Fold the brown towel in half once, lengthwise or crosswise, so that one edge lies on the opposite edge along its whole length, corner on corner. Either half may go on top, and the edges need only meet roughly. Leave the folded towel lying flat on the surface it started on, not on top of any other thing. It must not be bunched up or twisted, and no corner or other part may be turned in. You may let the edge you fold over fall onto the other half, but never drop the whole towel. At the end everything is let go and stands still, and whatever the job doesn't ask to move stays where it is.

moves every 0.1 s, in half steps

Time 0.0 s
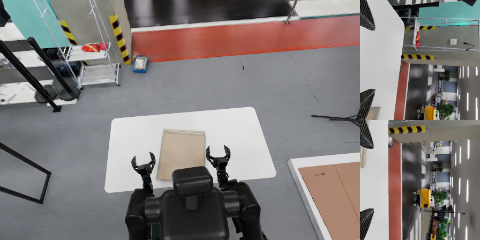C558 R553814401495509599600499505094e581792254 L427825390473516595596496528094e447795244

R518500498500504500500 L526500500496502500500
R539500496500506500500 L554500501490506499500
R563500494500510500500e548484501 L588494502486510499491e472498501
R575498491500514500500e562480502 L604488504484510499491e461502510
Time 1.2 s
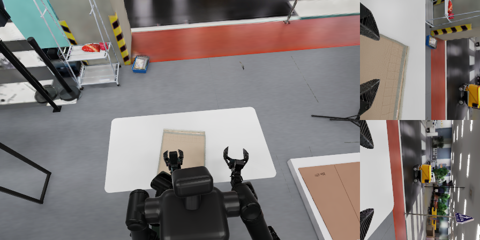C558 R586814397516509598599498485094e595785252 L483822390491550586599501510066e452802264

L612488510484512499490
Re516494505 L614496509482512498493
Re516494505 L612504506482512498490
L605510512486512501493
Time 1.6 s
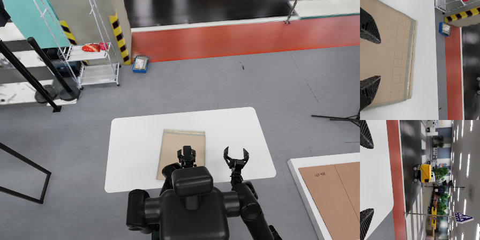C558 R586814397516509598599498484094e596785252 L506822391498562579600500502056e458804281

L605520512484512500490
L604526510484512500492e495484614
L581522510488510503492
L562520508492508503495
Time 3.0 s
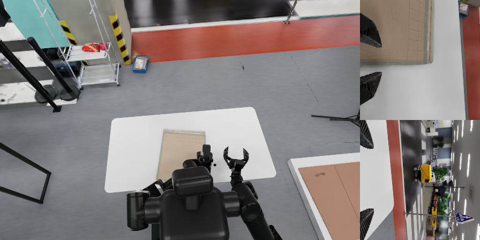C558 R586814397516510598599498484094e597785252 L536842394505571571600498495044e459799307

L510554501
L504528500e499494514
L500510500e497496510
hold
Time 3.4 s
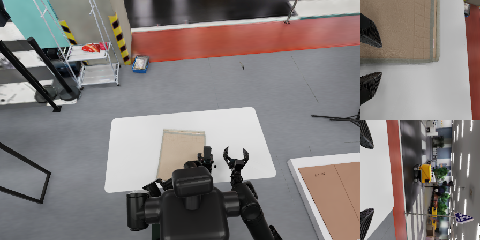C558 R586814397516510598599498484094e597785252 L537849394504571571600500494044e459798310

hold
hold
L500516500
L500534502
L500534498
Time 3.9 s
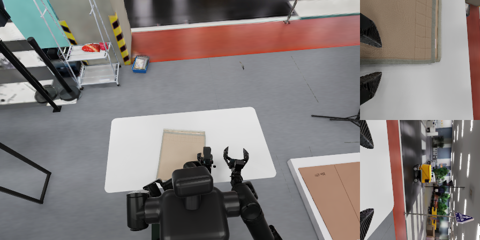C558 R586814397516510598599498484094e597785252 L537852395504570571600500494044e459798310

L500526496498500502500e499494512
L502512496498500502460e497494514
L500502502502500502460
L500500500500500500465
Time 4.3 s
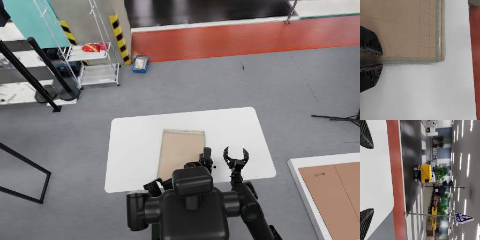C558 R586814397516510598599498484094e597785252 L537855395504570571600500495012e459797311

L500504496498500500484
L500504498500500500492
L500502498500500500492
L500502498498500500492
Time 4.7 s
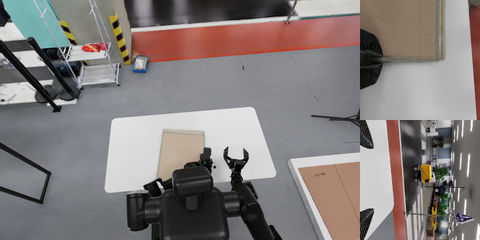C558 R586814397516510598599498484094e597785252 L537855395504571571600500495009e459797311

hold
hold
hold
hold
L498482498
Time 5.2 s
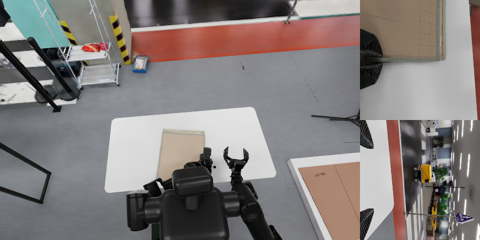C558 R586814397516510598599498484094e597785252 L537855394504571570600501494009e458797311

L498464500
L489432505502500496492
L481410510503500492492
L460398514503500484492e436494516
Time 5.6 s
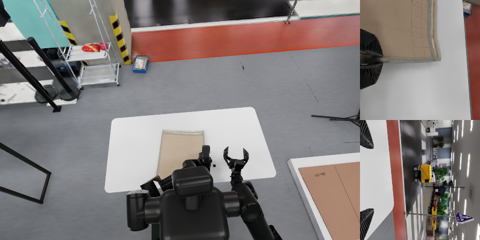C558 R586814397516510598599498484094e597785252 L534843393506572569600497494009e453797312

L444396515502500478492e417494510
L430396518503498472492
L430396516503498466492
L418408514503498464492
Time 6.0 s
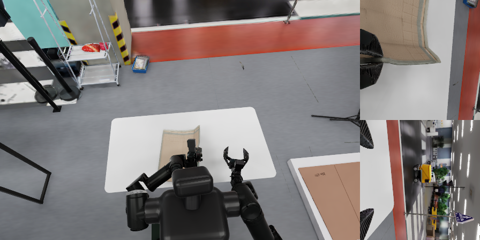C558 R586814397516510598599498484094e597785252 L521824394522570568597476493009e435795310

L408418513501498464492
L396436514501496464492
L390450516501496464492
L384478511499496464492
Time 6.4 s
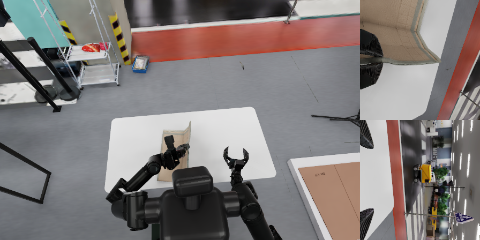C558 R586814397516510598599498484094e597785252 L505814395538563567588453494009e414791302

L382492513499496464492
L380518511499496466492
L378534513499494468492e439454424
L385556509497494470492e462466438
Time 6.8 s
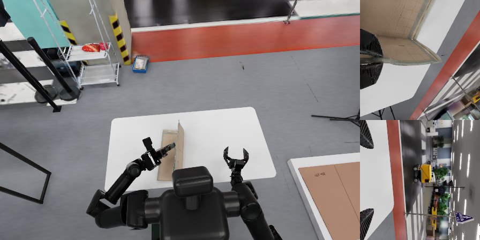C558 R586814397516510598599498484094e597785252 L481816397556548567569428494009e397780285

L393570510495496471492
L403586507495496471492
L411590508497496472492
L433588506496496476492
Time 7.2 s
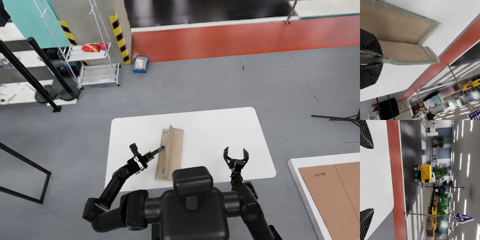C558 R586814397516510598599498484094e597785252 L463831398565536567552414496009e395778280

L451578505496498480492
L471554505497500486492
L477540506499498492492
L491518505
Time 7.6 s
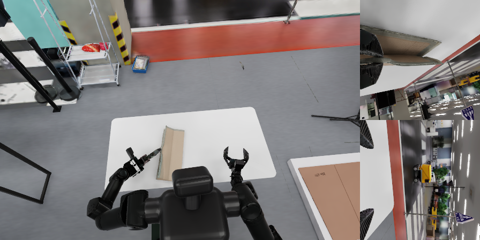C558 R586814397516510598599498484094e597785252 L458841399568531567543410498009e398781283

L498506504
L502496504
L502496504
L502496502
L502496502
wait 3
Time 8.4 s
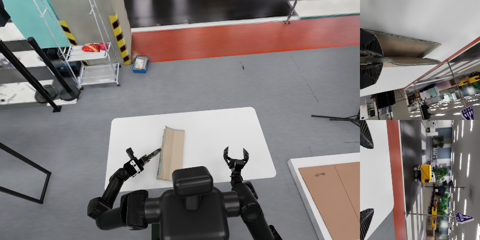C558 R586814397516510598599498484094e597785252 L458842399568531567543410498009e398782283

L498498502500500500540
L496496502500500500540
L486490501500500504540
L474482500501500508527
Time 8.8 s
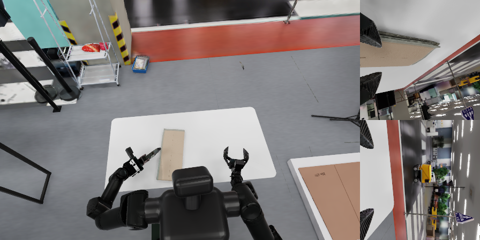C558 R586814397516510598599498484094e597785252 L456841399567531567544410498049e396780283

L456456502502500520515
L446436501501500530507
L453420506503500530500
L468426501503500528500
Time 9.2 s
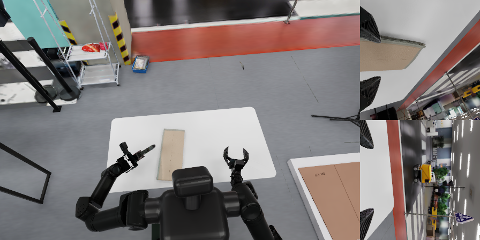C558 R586814397516510598599498484094e597785252 L447828400559544568561421497059e388770280

L486458497502502516500
L496486498
L498504496
L498504496
L498504496
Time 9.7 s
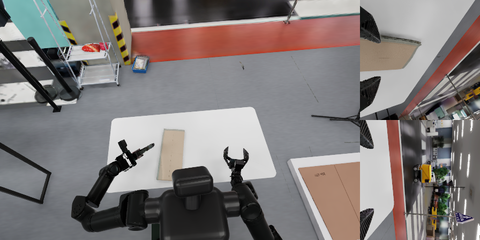C558 R586814397516510598599498484094e597785252 L446824400558545568564424496059e386766280

L498504498
hold
hold
hold
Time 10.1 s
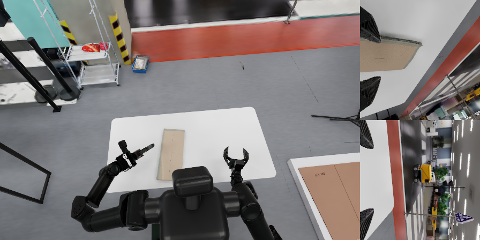C558 R586814397516510598599498484094e597785252 L446825399558546567564424496059e386766279

hold
hold
hold
hold
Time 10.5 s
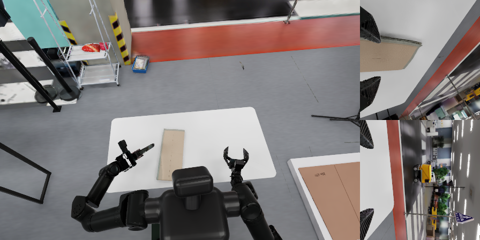C558 R586814397516510598599498484094e597785252 L445825400558546567564424496059e386766280

hold
hold
hold
hold
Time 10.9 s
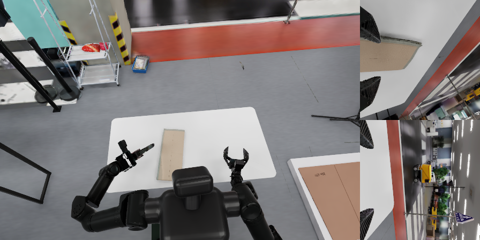C558 R586814397516510598599498484094e597785252 L445825400558546568565424496059e386766280

hold
hold
hold
hold
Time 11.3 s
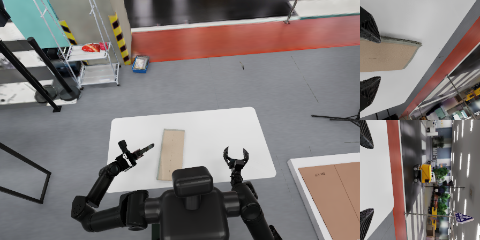C558 R586814397516510598599498484094e597785252 L445825400558546568565424496059e386766280

done
